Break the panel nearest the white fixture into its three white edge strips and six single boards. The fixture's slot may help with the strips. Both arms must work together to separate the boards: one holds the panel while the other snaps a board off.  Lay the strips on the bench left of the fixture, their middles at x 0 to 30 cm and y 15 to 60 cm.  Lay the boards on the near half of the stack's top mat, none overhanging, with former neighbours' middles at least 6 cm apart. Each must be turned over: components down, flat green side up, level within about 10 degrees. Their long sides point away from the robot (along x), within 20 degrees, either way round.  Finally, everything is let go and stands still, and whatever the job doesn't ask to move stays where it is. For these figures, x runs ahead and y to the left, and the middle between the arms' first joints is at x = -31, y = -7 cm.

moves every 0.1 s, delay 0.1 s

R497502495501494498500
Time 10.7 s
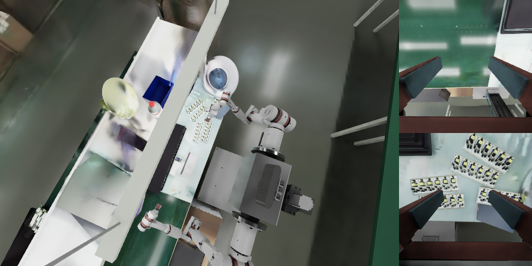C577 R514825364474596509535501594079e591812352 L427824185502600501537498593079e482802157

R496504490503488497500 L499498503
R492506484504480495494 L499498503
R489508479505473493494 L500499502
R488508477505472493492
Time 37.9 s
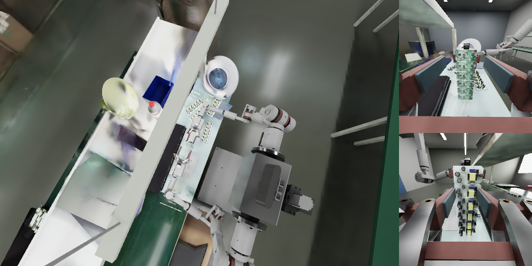C577 R482810306464500407407500536041e593813352 L479800301537502593593499463068e518814174

L505503508
L502501502
hold
hold
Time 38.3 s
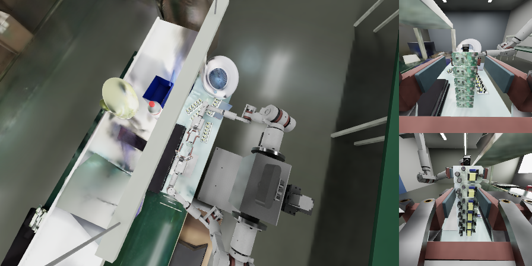C577 R482810306464500407407500536041e593813352 L480801302537503593593500463068e516813172

hold
L502500505
L504500511
L504500512500499500495e490499494
L504500512e486500489
L503503505
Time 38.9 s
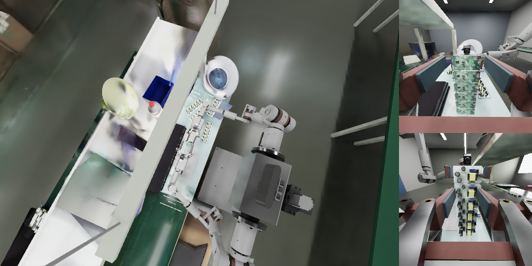C577 R482810306464500407407500536041e593813352 L481801307536502593593500464065e514813172

L501501501
L500500500500500500460
L500500500500500500460
L500500500500500500460
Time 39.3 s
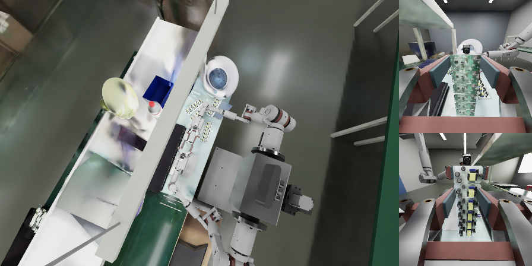C577 R481810306463500407407501537041e593813352 L481801308536502593593499464053e513813171

L500500500500500500460
L500500500500500500460
L500501501494500502490
L501501502489500504490
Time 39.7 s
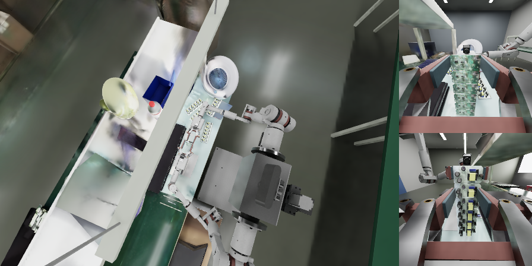C577 R481810306463500407407501537041e593813352 L481801308536506593593499464053e511813170

L501498501488500505490
L500499500487500506490e469492492
L490499488483500509490e457487487
L480501474479500511490
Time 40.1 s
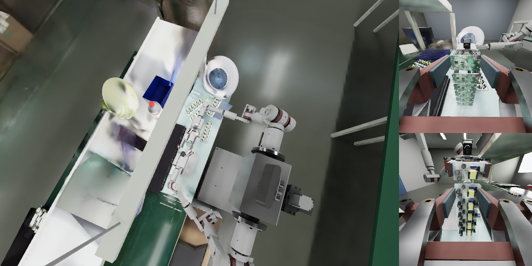C577 R482810305464500407407501536041e593813352 L480800307534530589593499464053e500809168

L467510468479496515490
L462520466480494520490
L461522465479495521490
L462523464478495520490
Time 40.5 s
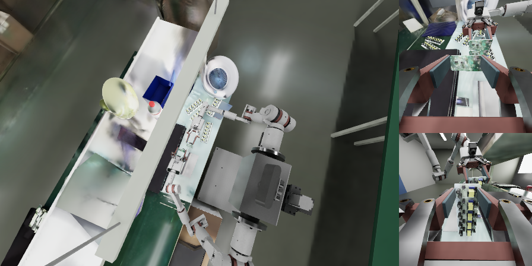C577 R481809306464500407407500536041e593813352 L466808293518561577595511470053e486803164

L461522465479495520490
L462523466478496519490
L462524467475496514490
L463525468473496510490
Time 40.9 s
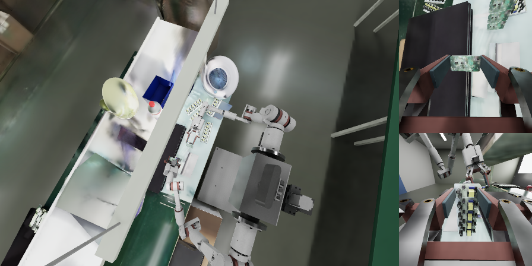C577 R481809306464500407407500536041e593813352 L447821274490588546591527469053e473794165

L462524469472496509490
L462524470471496508490e490478535
L468523477477497506490e500487532
L477523483483498504490
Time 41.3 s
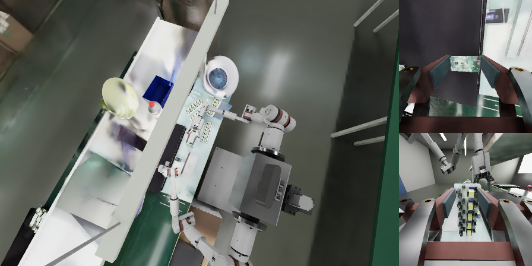C577 R481809306464500407407500536041e593813352 L431831262477597507590524463053e467785175

L486519490491499502490
L494514499
L498508500e509507505
L500502499e508507505
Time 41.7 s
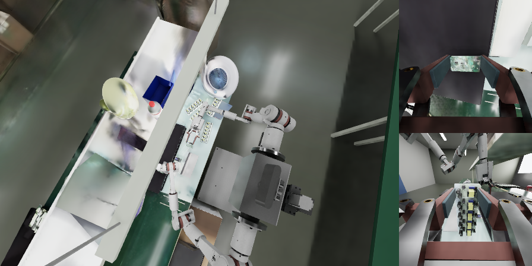C577 R481809306464500407407500536041e593813352 L427837259475597498589523461053e467784179

L502501501
hold
hold
L500501499500499500514
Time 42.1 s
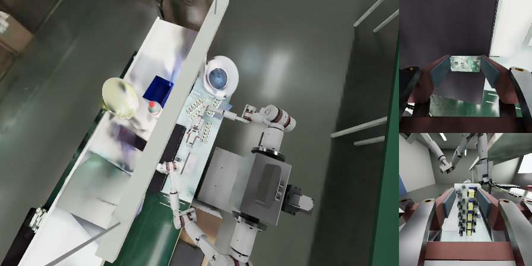C577 R481809306464500407407500536041e593813352 L427837259475597498590523462053e469785180

L500500499500499500512
L501500500500500500510
hold
hold
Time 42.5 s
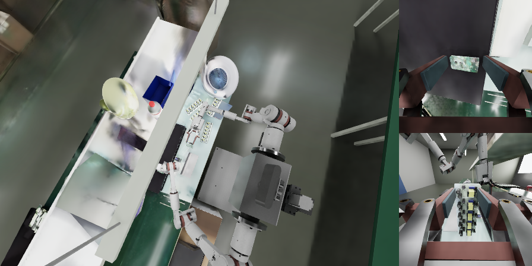C577 R481809306464500407407500536041e593813352 L427837259475597498590523463063e469785180

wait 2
L503490501501500500507
L507481502502500499507
L516481511514502497505
L524483518525504495500
